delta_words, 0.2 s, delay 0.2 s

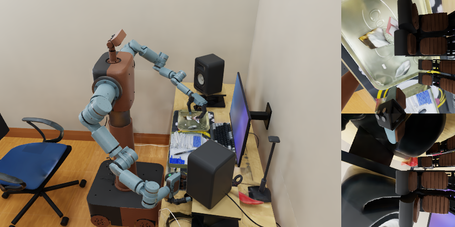R 115 1223 1042, 85 7 -52, -52 10 -85, 46, tips -67 -71 108, -88 -141 119, -55 -130 112, -14 -82 63, 5 -92 53. L 162 1180 1705, -47 86 -22, 88 43 -21, 40, tips -73 76 106, -77 126 112, -53 137 111, -12 82 60, 8 92 54. Camera 1272, 0 56 83, 100 0 0

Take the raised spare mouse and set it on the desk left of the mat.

R left 44 up 20 away 23 tipaway 0 close 3t500499499i500500500m500500500r500500500l500500499 L left 3 down 3 tipaway 0 open 3t500501499i500499500m500499500r500500500l500500500
